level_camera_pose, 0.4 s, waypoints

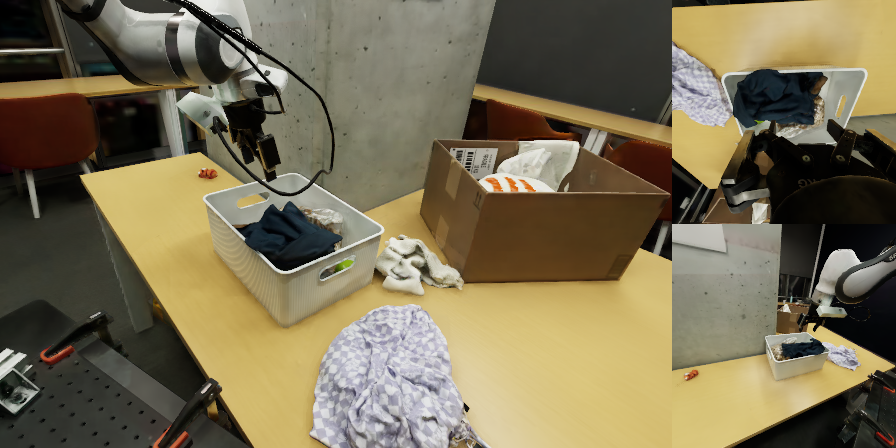R -137 323 719, 15 97 18, -63 -5 78, 89. Camera 616, 4 52 85, 100 -7 0
R466581430515597518437495578089

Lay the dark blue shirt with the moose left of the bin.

R475612436514598514435498576089
